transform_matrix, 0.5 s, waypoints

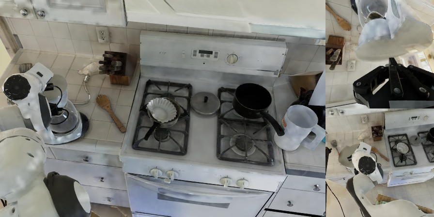R 322 515 362, 44 53 -72, -70 71 9, 0. Camera -83 -271 1201, 53 30 -79, 51 -86 1
matrix: -0.562 -0.699 0.442 0.322 -0.464 0.709 0.531 0.515 -0.684 0.094 -0.723 0.362; gripper: 0.000

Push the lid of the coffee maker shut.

matrix: -0.555 -0.710 0.433 0.340 -0.540 0.704 0.461 0.510 -0.632 0.022 -0.775 0.337
